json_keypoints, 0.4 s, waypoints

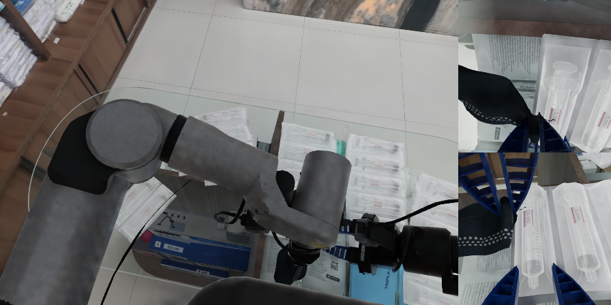R 280 -172 12, 7 81 -58, 100 -9 0, 29. L 261 -111 49, 0 -11 -99, 100 7 -1, 9. Camera 130 20 730, 41 7 -91, 18 -98 0
{"right": {"points": [271.7, -269.3, 81.5, 255.7, -169.5, 12.3, 304.6, -173.8, 12.2]}, "left": {"points": [261.5, -98.4, 167.9, 275.3, -110.0, 48.4, 246.5, -112.0, 48.8]}}

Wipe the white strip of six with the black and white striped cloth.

{"right": {"points": [271.6, -269.6, 81.3, 270.1, -171.0, 12.2, 290.1, -172.8, 12.1]}, "left": {"points": [263.2, -105.4, 168.5, 273.4, -117.5, 49.2, 253.5, -118.6, 49.3]}}
